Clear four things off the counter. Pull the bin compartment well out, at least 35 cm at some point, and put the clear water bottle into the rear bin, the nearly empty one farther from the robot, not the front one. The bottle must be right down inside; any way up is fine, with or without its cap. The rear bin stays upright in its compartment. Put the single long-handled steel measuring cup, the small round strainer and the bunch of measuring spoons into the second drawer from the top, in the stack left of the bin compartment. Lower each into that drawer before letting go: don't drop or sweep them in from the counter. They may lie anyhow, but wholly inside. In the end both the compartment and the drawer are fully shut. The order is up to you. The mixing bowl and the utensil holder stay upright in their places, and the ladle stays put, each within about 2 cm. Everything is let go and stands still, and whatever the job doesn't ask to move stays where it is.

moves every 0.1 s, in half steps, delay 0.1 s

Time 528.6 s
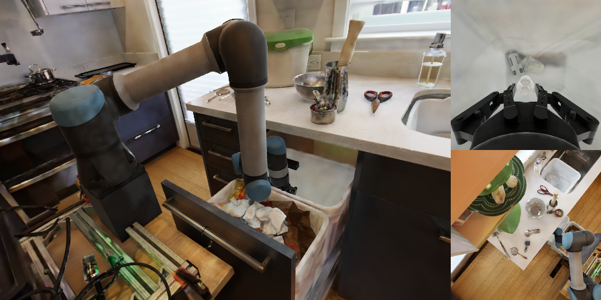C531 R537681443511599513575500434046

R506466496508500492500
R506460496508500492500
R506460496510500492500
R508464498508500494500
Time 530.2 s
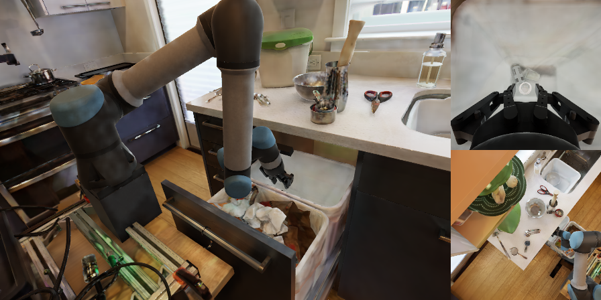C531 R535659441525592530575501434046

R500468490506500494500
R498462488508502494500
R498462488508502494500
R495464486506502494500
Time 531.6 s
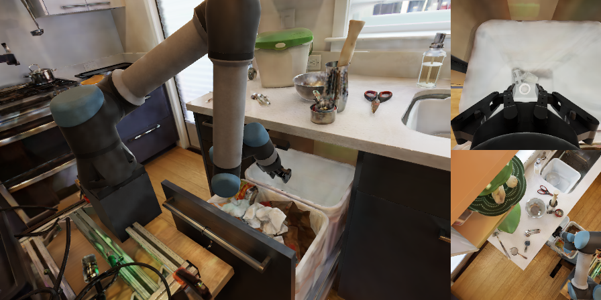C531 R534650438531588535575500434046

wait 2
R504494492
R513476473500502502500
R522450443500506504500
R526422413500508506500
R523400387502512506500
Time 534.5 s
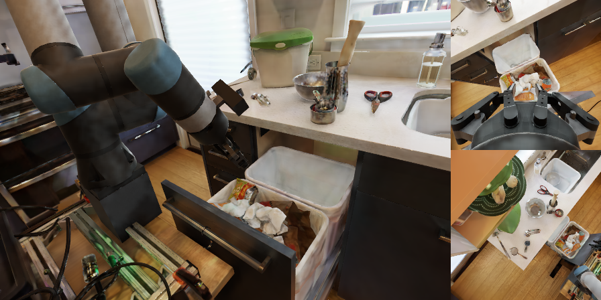C531 R497579369535586538539523411046

R322634409562594590500
R303624442570594593500
R325592479565580581500
R382554501548552554500
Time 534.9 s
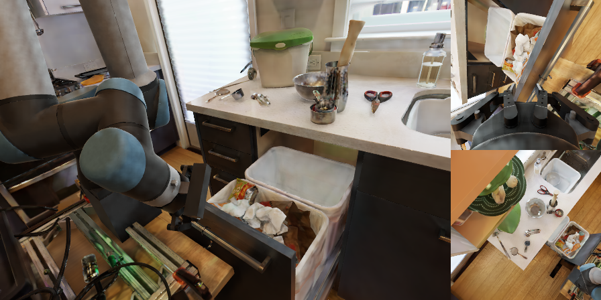C531 R467600356515581557470558425046

R446522504523524525500
R486506499506506506500
hold
hold
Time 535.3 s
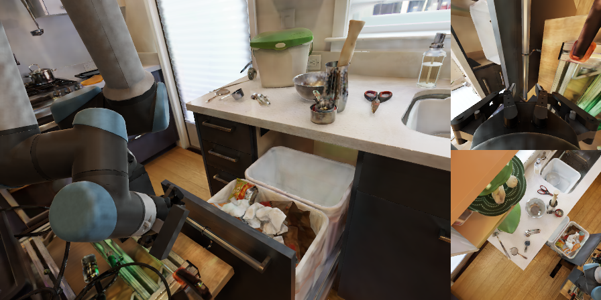C531 R457605356512574566448562441046

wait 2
R502508508500500500482
R503518516500500500482
R505524522500500500483
R503518516
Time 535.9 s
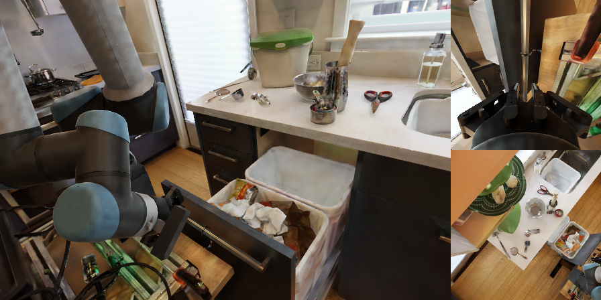C531 R457607358513574566448562441029

R503518518
R503520522
R503516520
R505512516
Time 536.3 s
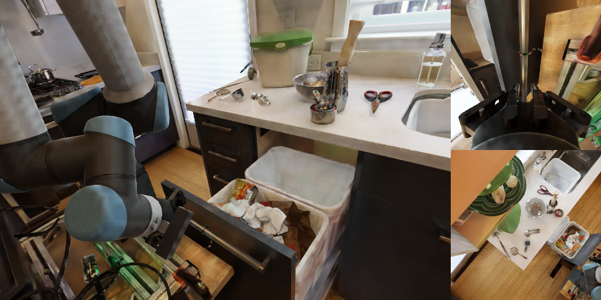C531 R457610360513574566448562441028

R503510514
R503510514
R502508512
R504502510500500500492
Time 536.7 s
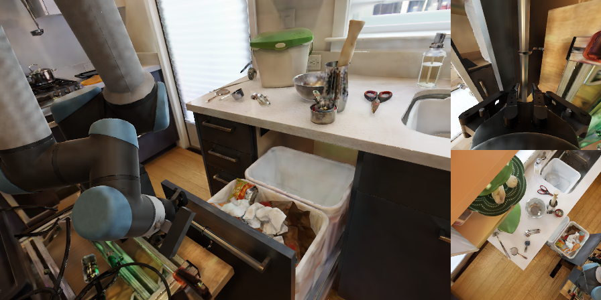C531 R458612362513574566448562441028

R504500510500500500492
R504498510500498500493
R504498510
R506498510
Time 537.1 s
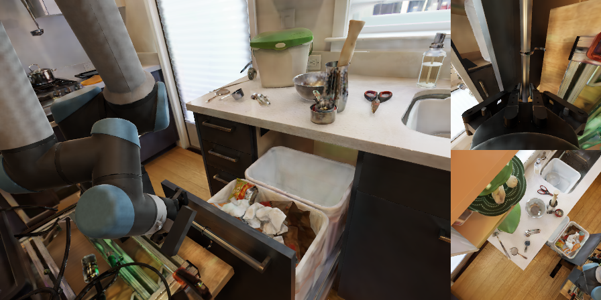C531 R458612363512574566448561441020

R508498510
R511500514502500498500
R513500515
R515500519
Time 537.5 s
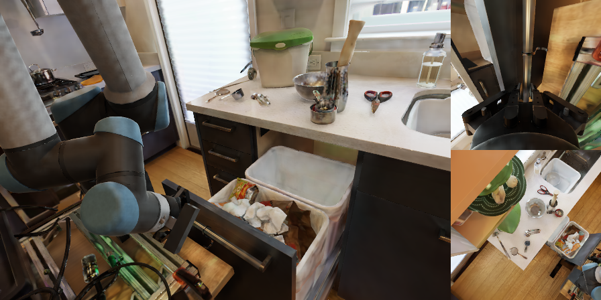C531 R459612364512574566448562441020

R517498523
R521498527
R523498531
R525498531504500498500
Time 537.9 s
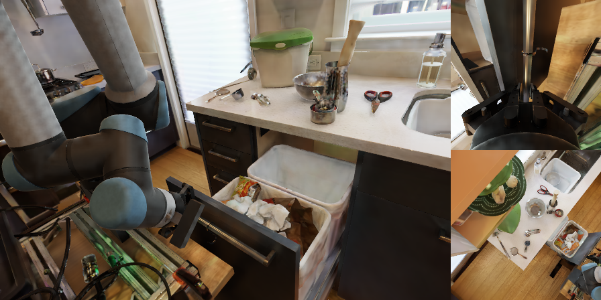C531 R462612367513574566448562441020

R525498531
R525498531
R525498531
R525498533504500498500
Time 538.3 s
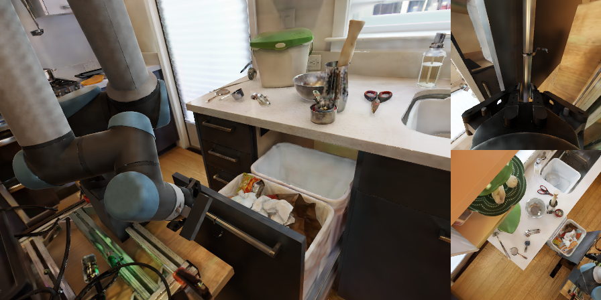C531 R466612372513573567449563441020

R521498527
R521498527
R521498527
R523500531502500498500
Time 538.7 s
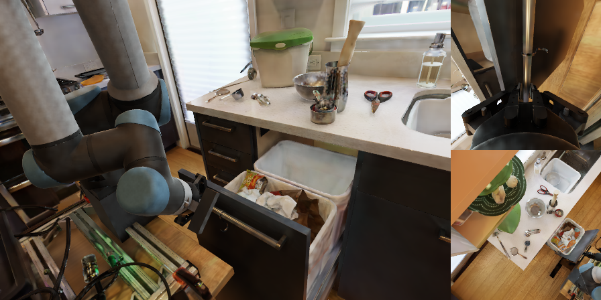C531 R470612376514572568449564442020

R523500531
R523498531
R523498533504500498500
R523498533
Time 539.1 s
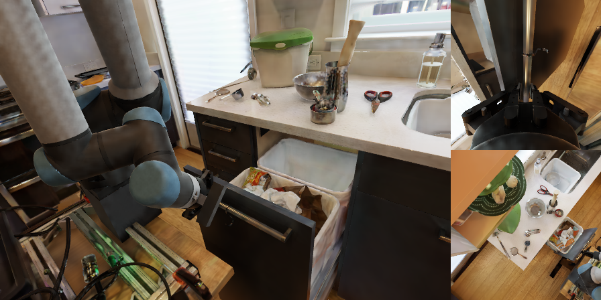C531 R474612380514572568450564442020

R519498527
R519498527
R519498527
R523498533504500498500
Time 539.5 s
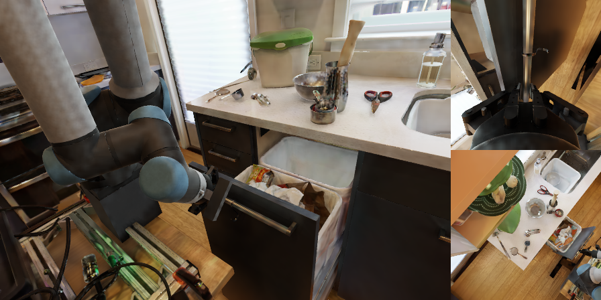C531 R477612384515571569450565443020

R521498531
R523498533
R523498531
R523498533504500498500
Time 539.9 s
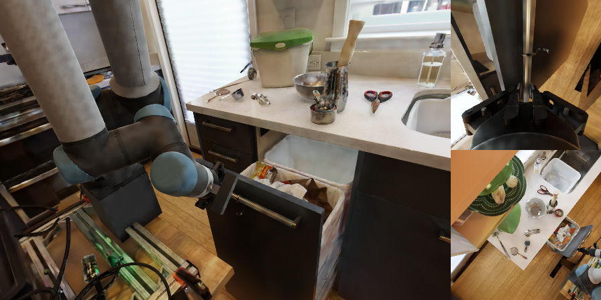C531 R481612389515570569451566444020

R517498527
R517498527
R519500527
R523500531
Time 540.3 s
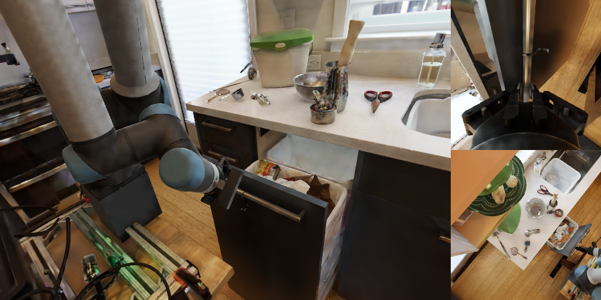C531 R485612393516570570451567444020

R523498531502500498500
R521498531
R521498531504500498500
R523498531
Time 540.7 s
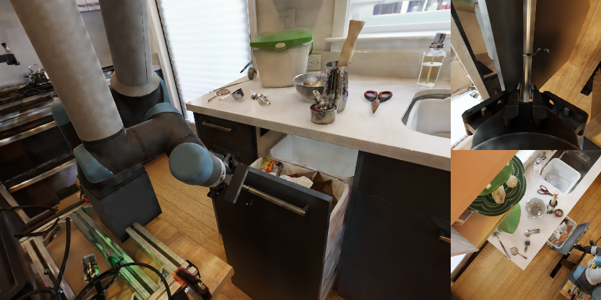C531 R489612397517569570452568445020

R519498525
R519498525
R519498527502500498500
R523498531
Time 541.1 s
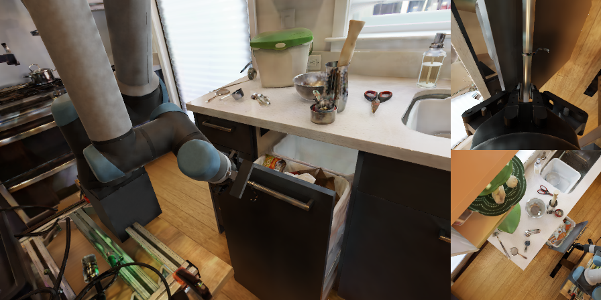C531 R492612401517568571452568445020

R523498531504500498500
R523498531
R521498529
R521498529502500498500
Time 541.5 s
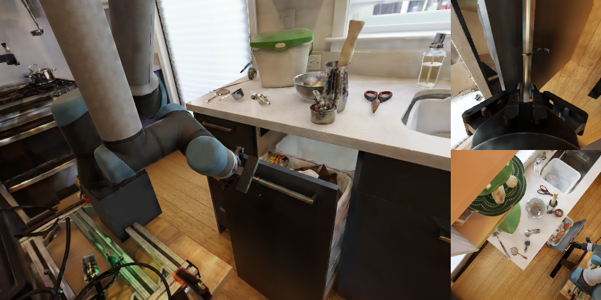C531 R496612406517568572452569446020

R517498525
R519498527
R519498527504500498500
R523498531
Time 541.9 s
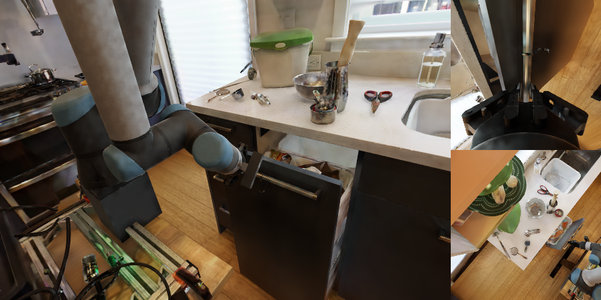C531 R499612410518567572453570446020

R523498529
R523500531
R521500529
R523498529502498498500
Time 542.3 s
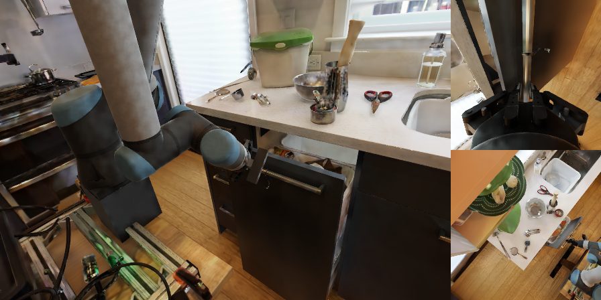C531 R503612414519566573453571447020

R519498523
R519498525504500498500
R521498525
R523498529
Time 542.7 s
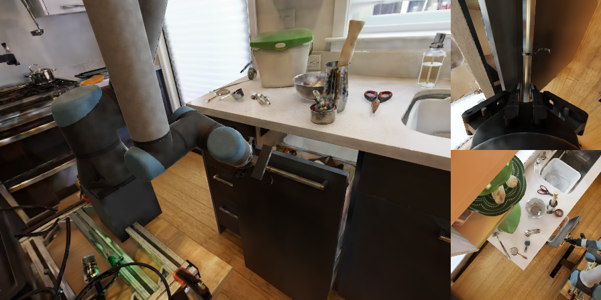C531 R507612418519565573454572448020

R523498531502498498500
R523498529
R523498529
R523498529502500498500
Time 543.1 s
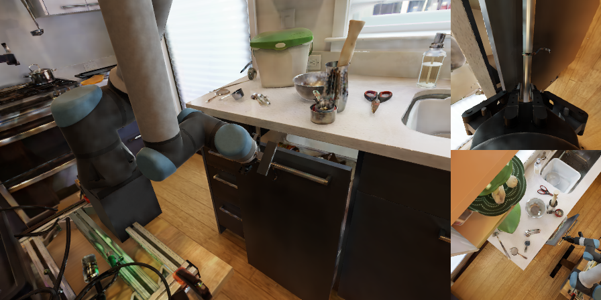C531 R511612423519565574454572448020

R519498525
R519498525
R519498525504500498500
R523498529
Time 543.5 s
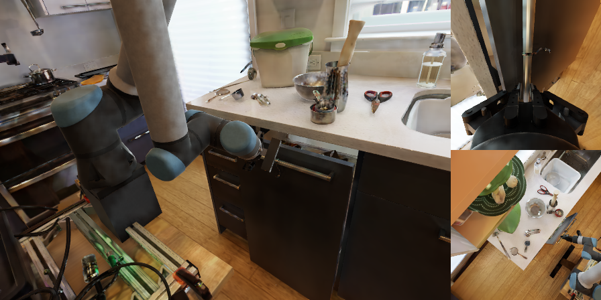C531 R514612427520564574455573449020

R523496529
R523498529
R523498529502498498500
R523496531
